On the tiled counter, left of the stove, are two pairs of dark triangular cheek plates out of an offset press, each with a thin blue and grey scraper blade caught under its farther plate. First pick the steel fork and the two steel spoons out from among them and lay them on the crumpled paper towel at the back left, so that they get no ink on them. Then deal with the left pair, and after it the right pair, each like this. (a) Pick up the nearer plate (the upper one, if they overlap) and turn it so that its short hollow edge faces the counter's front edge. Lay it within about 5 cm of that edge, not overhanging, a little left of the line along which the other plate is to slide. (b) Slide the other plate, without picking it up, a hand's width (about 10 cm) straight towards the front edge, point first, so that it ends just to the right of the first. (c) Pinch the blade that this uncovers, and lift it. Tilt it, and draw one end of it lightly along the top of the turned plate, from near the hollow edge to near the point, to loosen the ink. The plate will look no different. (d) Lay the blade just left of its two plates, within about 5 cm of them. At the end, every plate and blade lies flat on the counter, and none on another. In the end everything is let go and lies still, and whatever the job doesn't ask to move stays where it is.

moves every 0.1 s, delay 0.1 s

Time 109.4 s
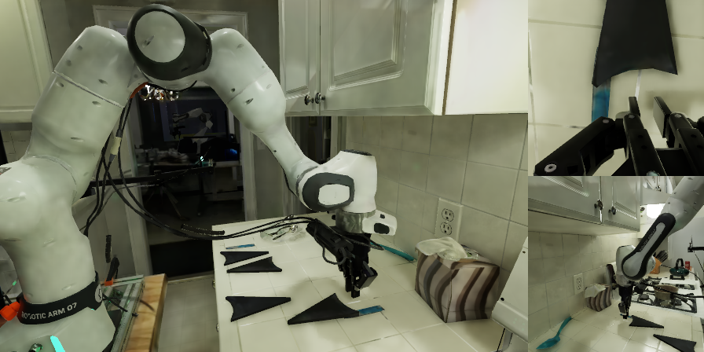C513 R549611393500600500468500595020e457474377

hold
hold
hold
hold
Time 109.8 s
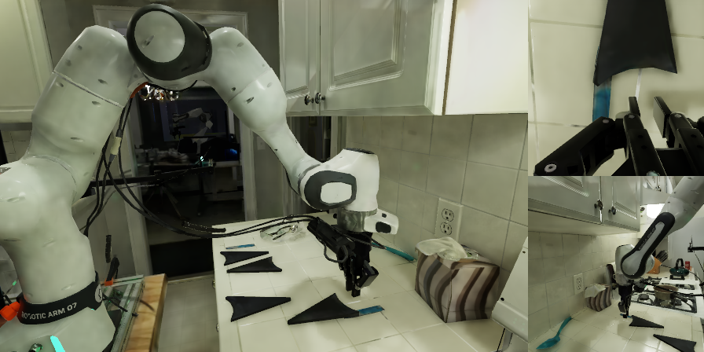C513 R549611393499600500468500595020e458474377

R500505499
R500509499
R501512500
R502514500
R504513501
R505510501
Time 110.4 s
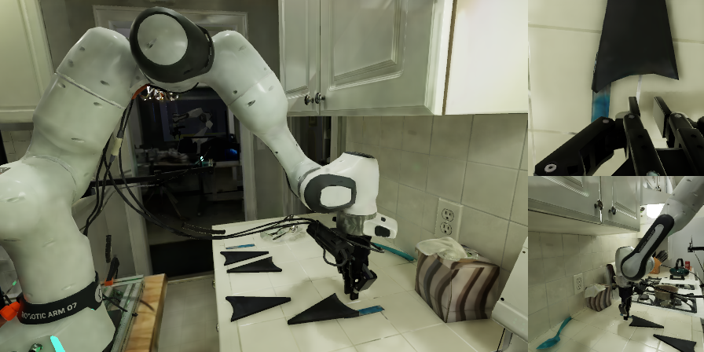C513 R548613393498600500468499595020e458475377

R506508501
R506506501
R506505501
R506505500
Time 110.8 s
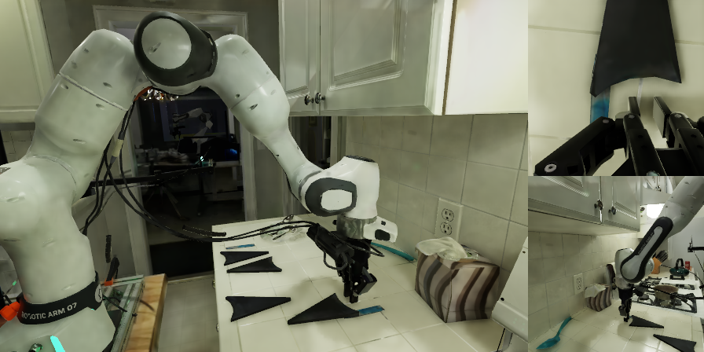C513 R548615393497600500468499595020e459476378

R506505500
R506505501
R506505501
R506506501
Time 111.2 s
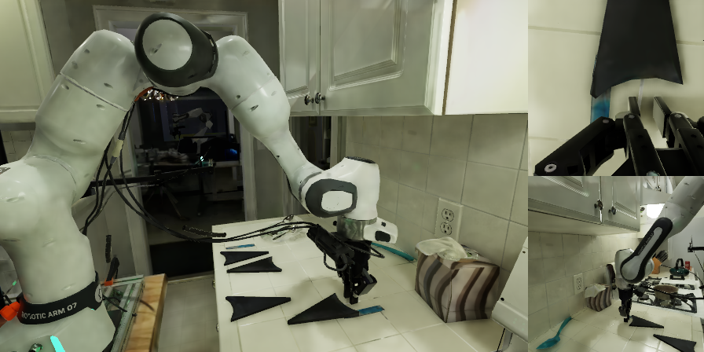C513 R548616393497600500468499595020e460476378

R506505501500500497500
R507504501500500497500
R507503501500500497500
R507503501500500497500
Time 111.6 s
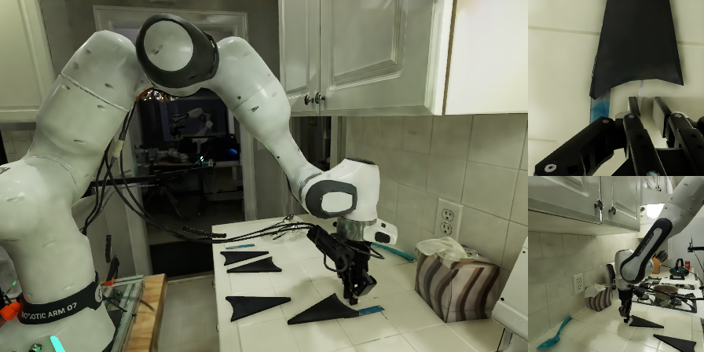C513 R548616393497600500468499595020e460477378

R506503501500500497500
R505503501
R503503500
R501503500
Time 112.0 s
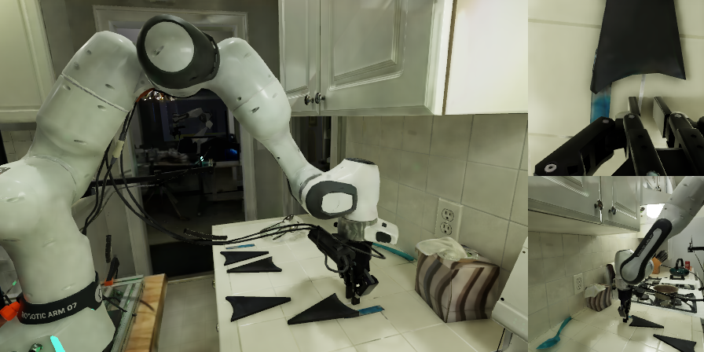C513 R550616393499600500468500595020e460477378

R500502500
R500502500
R499502500
R499502500
R495501499
R491499498
R480499495
R468498492
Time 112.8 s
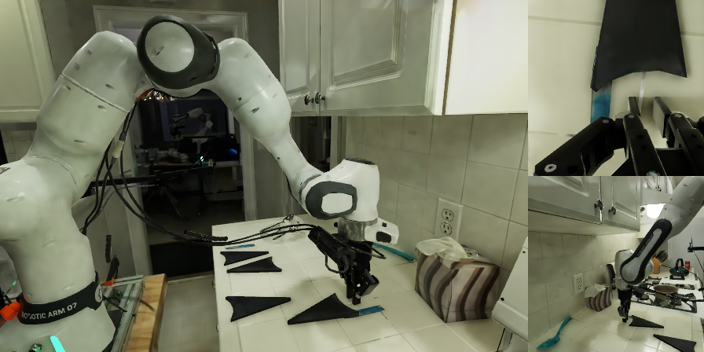C513 R550616393500600500468500595020e460477378

R454497489
R442496486
R431495484e467465491
R430493484e466465491
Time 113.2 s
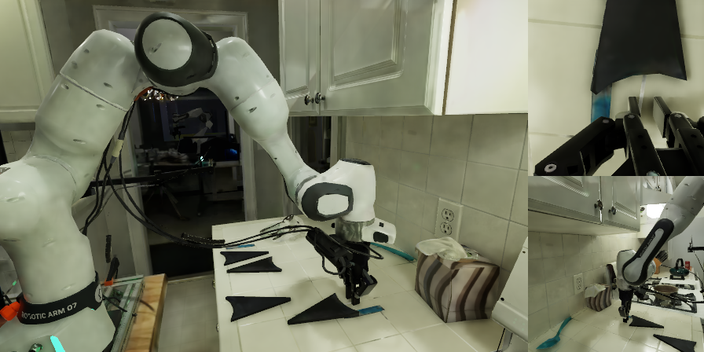C513 R548616393502600500468500595020e459475377

R430491484499500503500
R442492487499499503500
R454491489
R462493491
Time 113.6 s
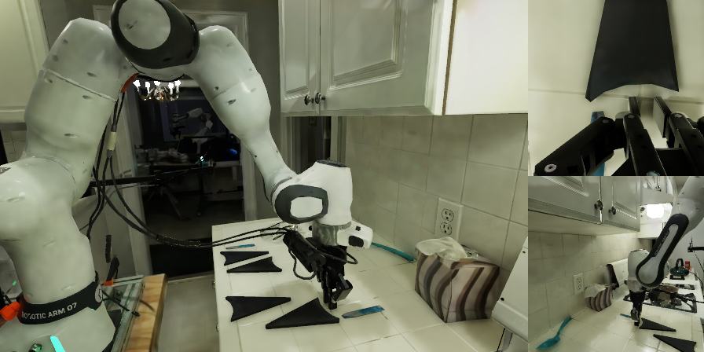C513 R533616389500600500469500595020e453469376

R468494492
R472493493
R475495493
R477494493
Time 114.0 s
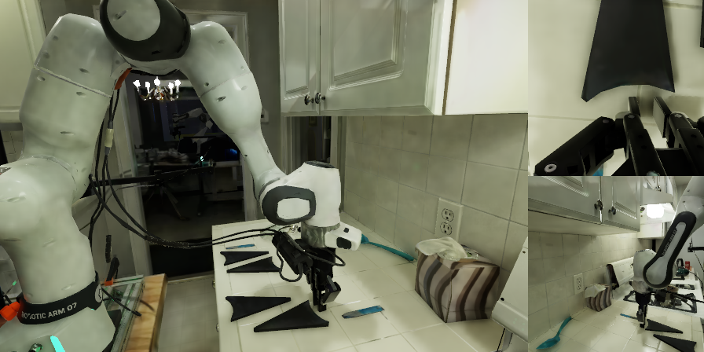C513 R527616388500600500469500595020e450466375

R478496494
R478495494
R478495494
R480495494
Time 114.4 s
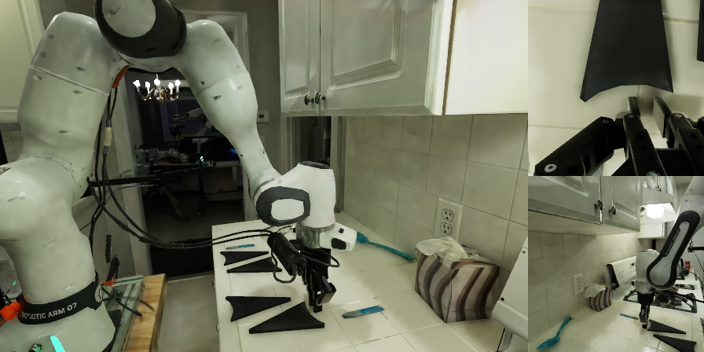C513 R525616388500600501469500595020e449465375

R483497495
R485497495
R487496495
R500500500500500500500
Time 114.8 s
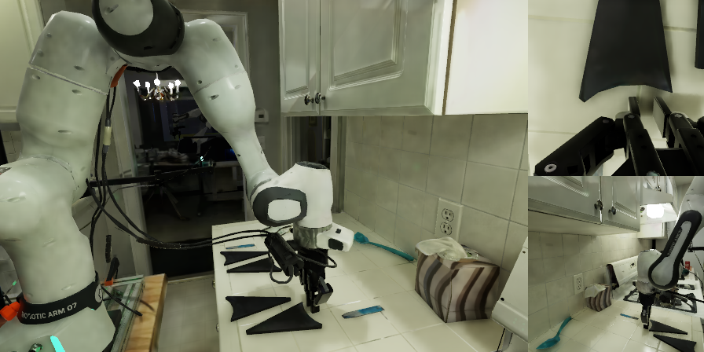C513 R524616387501600501469500595020e448465374

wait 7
R500496500
R500493500
R504487499
R508481498500501500500
R522480493500503501517
R533480488499505502517
R544485483499507502514
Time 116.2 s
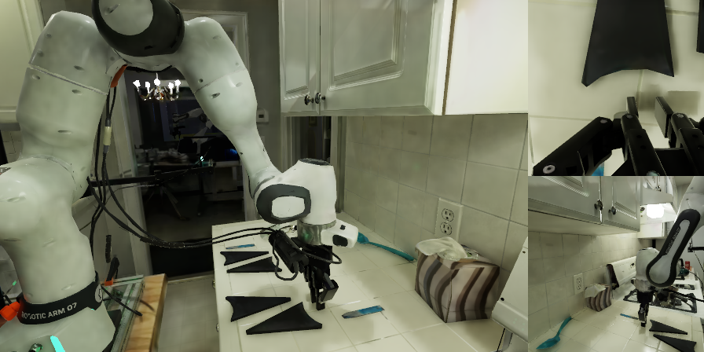C513 R528614388502600501469500595028e449465374

R552492481499508503500
R544499484499508503500
R534503488499507504500
R519504494500505503500
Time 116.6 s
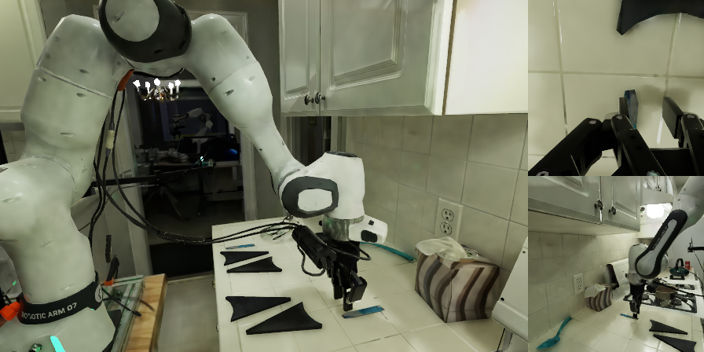C513 R542611382503600500474501597038e452468373

R509501498500504503500
R502498500500503503500
R499496500500503503500
R497494500500503503500
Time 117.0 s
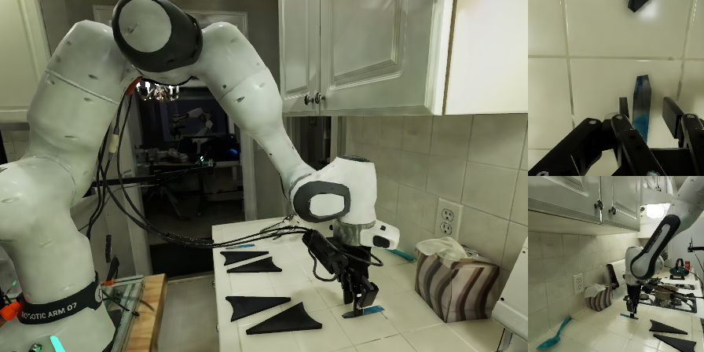C513 R546613381503600500475501597038e456471373

R497494500500503503500
R497494500500503502500
R498495499
R498496499
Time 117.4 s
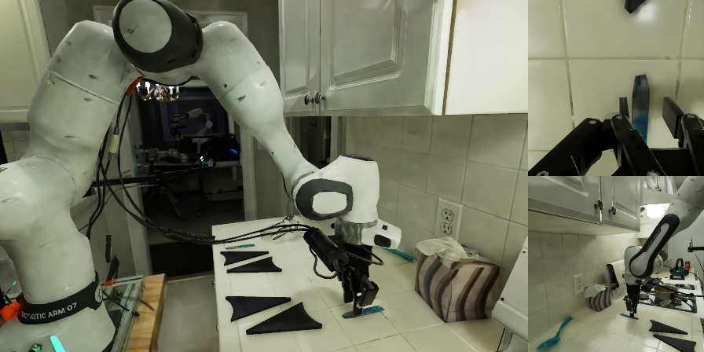C513 R546612382500600500477500597038e456471373

R498497500
R498497501
R498498501
R498498501
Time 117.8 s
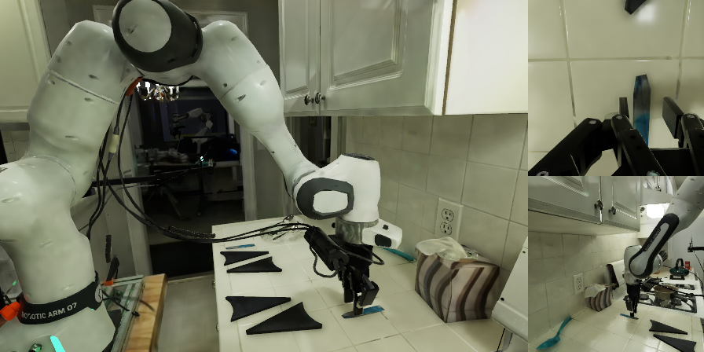C513 R546612381500600500478500598038e456471374

R498499500
R498499499
R498500499
R497500499
R498500499
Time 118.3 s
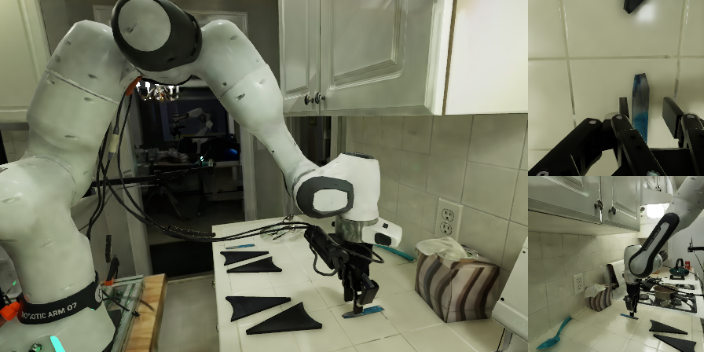C513 R546611382500600500478500598038e456471374

R498500500
hold
hold
hold
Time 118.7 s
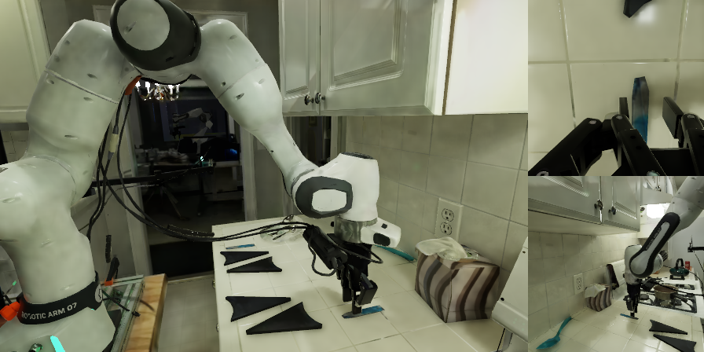C513 R545611381500600500478500598038e455471374

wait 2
R504504500
R507508501
R507508501
R507511501
R507514501
R507517501
R508517501
R509515501
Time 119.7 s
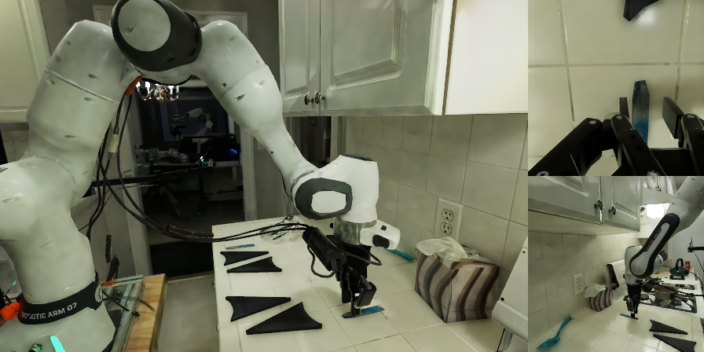C513 R544612381499600500478500598038e456471374

R510513502
R511512502
R511511502
R511511502
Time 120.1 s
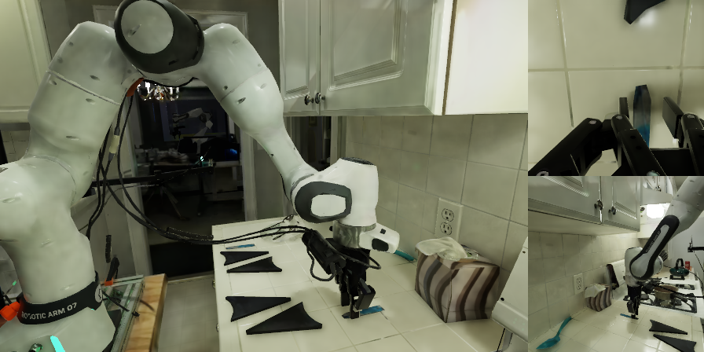C513 R544614381499600499478500598038e456472374

R512511502
R512511502
R512512502
R512511502
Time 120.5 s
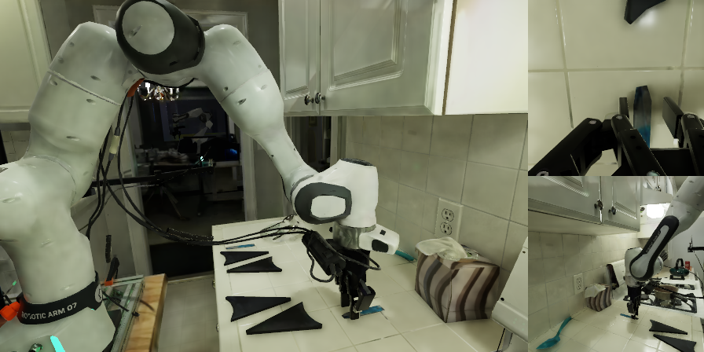C513 R544614381499600499479500598038e457472374

R511511502
R511510502
R511509502
R511509502
R512509502
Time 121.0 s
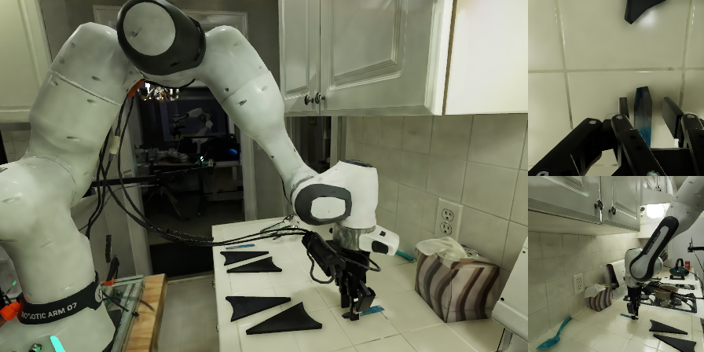C513 R544615381499600499479500598038e457472374

R510508502
R507507502
R504504501
R502503500
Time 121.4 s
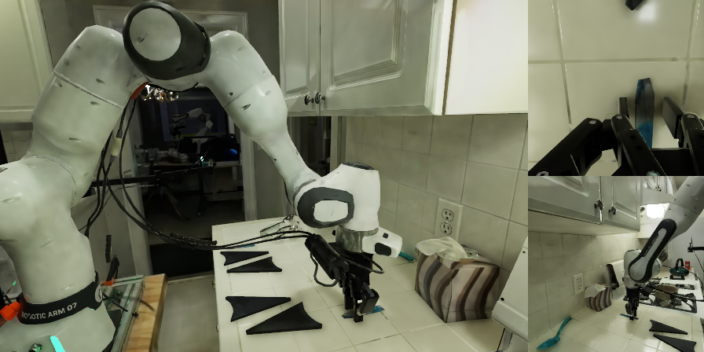C513 R546617382500600499479501598038e458474375

R500503500
R499503499
R498503499
R498503499
R498502499500498501463
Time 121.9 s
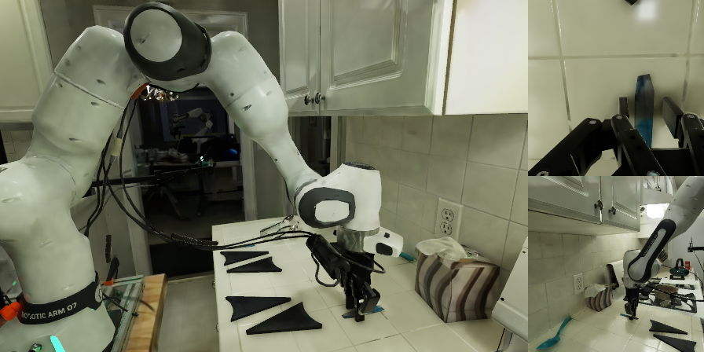C513 R547617382501600500479500598038e459474374

R498502499500498501463
R497500499500499501466
R496501497500499501476
R496501496500499501483
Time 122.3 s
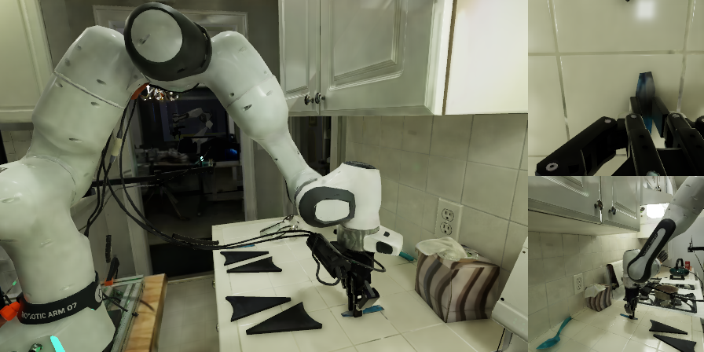C513 R547616383501600500478500598017e459474374

R496501496500499501483
R496501496500499501483
R496501496
R496501496
R496501497
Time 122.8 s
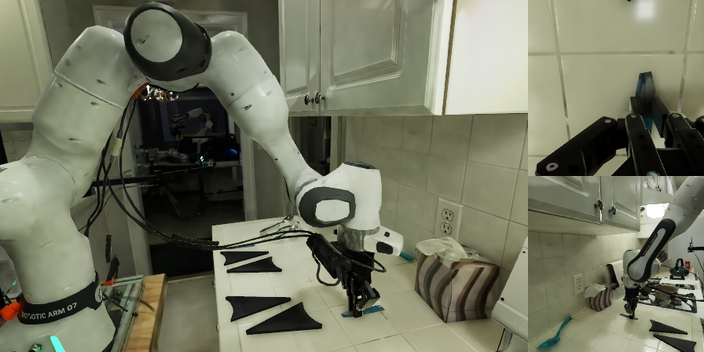C513 R548616382501600500478500597017e459474374

R496501497
R495501498
R495501498
R495501498
R495501499
R495495499
R495489499
R490476499499500502490
R484463499499500504490
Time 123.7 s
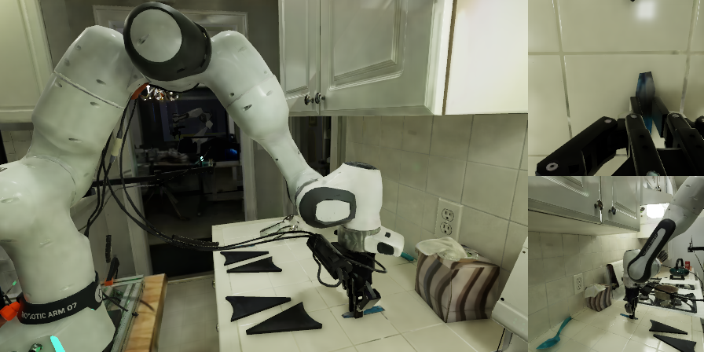C513 R548616382501600500477500597017e458474374

R468449501498501507490
R453439501497501510490
R432442502495501514490
R416448502494502517490
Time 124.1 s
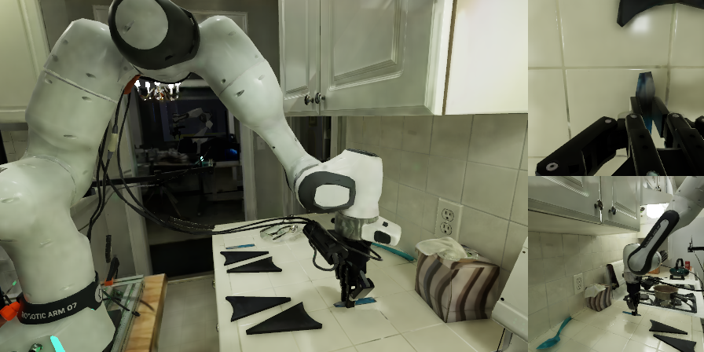C513 R541608383493600501477498597017e454469373

R406463502493503519490
R401474501492503520490
R401482500491503520490
R402485499491503520490
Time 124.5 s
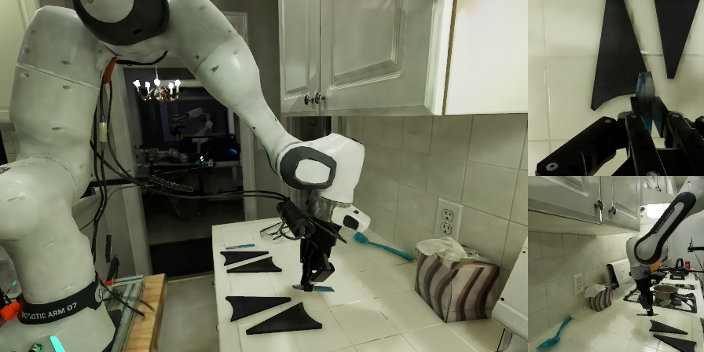C513 R516600386472596498478496597017e443461372

R403485499491503519490
R404484500491503519490
R409484500492503518490
R415484501492503517490
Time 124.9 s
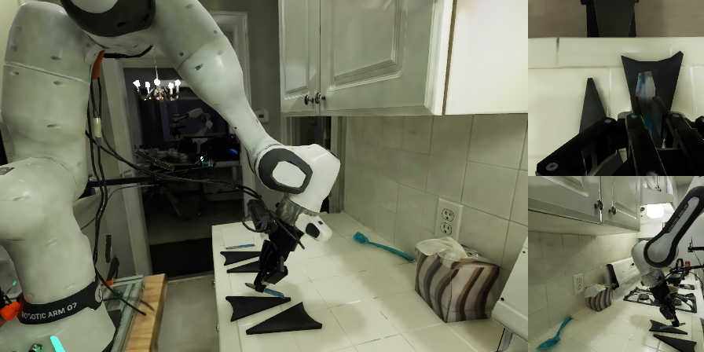C513 R488600387451587493480496598017e438457373

R430488502494504513490
R444491502494504511490
R463495502495503506490
R477498501496503503490
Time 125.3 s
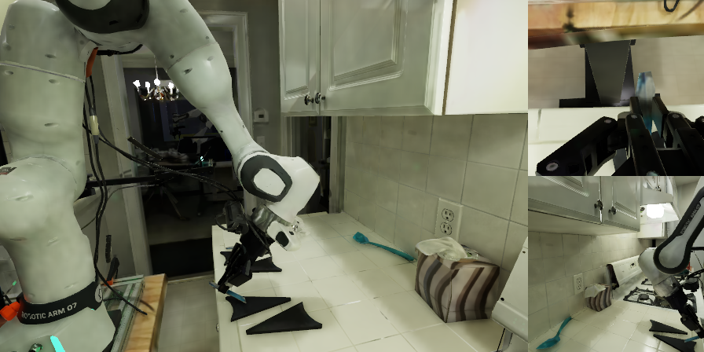C513 R468600387438578490481497598017e435456373

R488499501497503501490
R494500501497503500490
R498499501497503499490
R499498501497502499490
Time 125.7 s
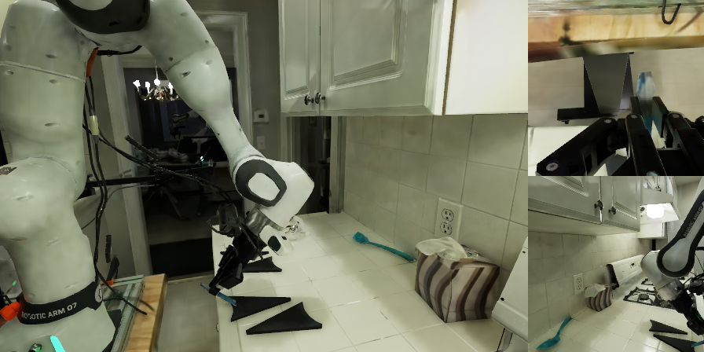C513 R464601387436576490481497598017e435456373

R500498501497502499490
R500497501497502498490
R501497502497502498490
R501497502497502498490
R501497501497502498490
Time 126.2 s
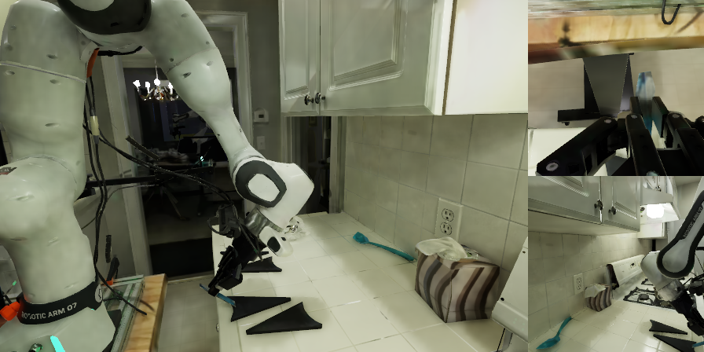C513 R463602387436576490482498598017e435456373

R501497501
R501497500
R501497499
R501497498
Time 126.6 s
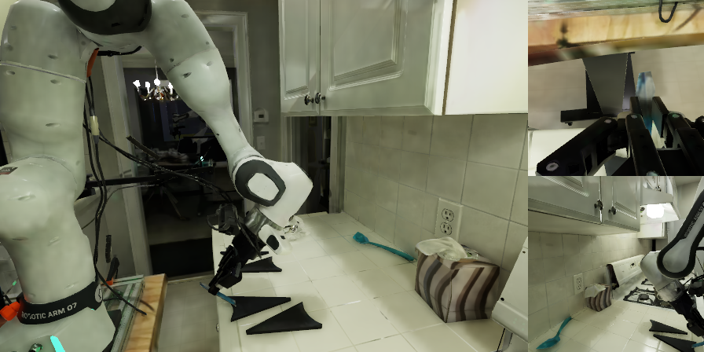C513 R463602388436576489484500599017e435456374

R500498497
R499499497
R498499497
R498500498
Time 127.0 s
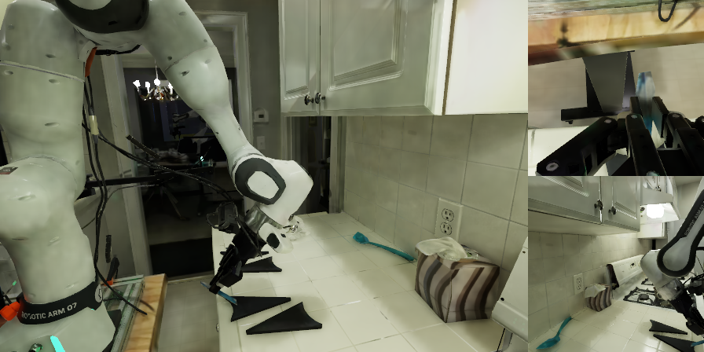C513 R464601388437577490484500599017e434456373

hold
hold
hold
hold
hold
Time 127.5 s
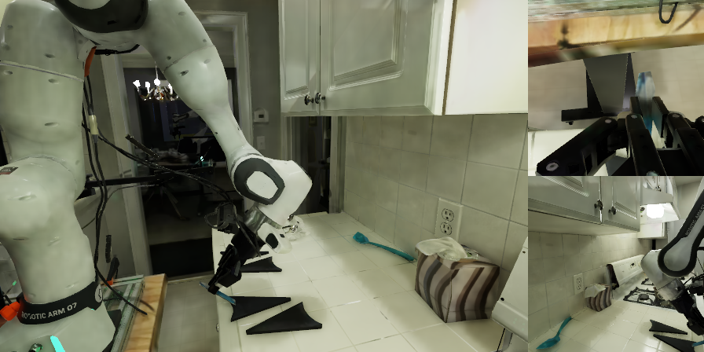C513 R463601388437577490484500599017e434456373

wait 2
R501502499
R502504499
R502507499
R501509499
R501510499
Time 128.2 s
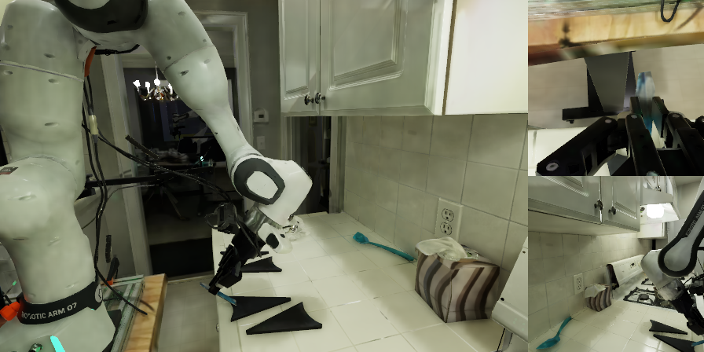C513 R464601387437577489484500599017e434456373

R500511499
R501511500
R501511500
R503511500
